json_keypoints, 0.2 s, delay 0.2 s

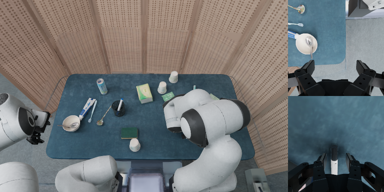R 348 -217 28, 19 8 -98, -37 93 0, 40. L 187 519 310, 1 -1 -100, -100 1 -1, 85. Camera -98 -4 1145, 53 3 -85, 4 -100 -1
{"right": {"points": [325.8, -226.4, 145.2, 359.2, -245.4, 27.6, 336.9, -189.5, 27.7]}, "left": {"points": [186.2, 520.3, 429.8, 134.4, 519.9, 309.5, 239.3, 519.1, 310.1]}}

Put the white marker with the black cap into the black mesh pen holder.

{"right": {"points": [329.5, -229.0, 145.0, 356.1, -229.5, 27.6, 348.8, -210.9, 27.5]}, "left": {"points": [186.3, 520.0, 430.1, 134.7, 519.7, 309.7, 239.6, 519.0, 310.4]}}
